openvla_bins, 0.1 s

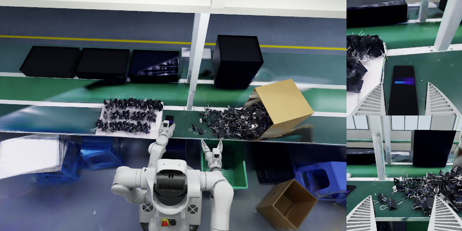R 264 176 1336, 4 -63 78, 100 4 -3, 119. L -39 66 1510, 11 -35 93, 99 14 -7, 83. Camera 1422, 1 -48 -88

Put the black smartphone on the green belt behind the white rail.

128 128 128 128 128 128 253 128 128 129 128 128 128 175
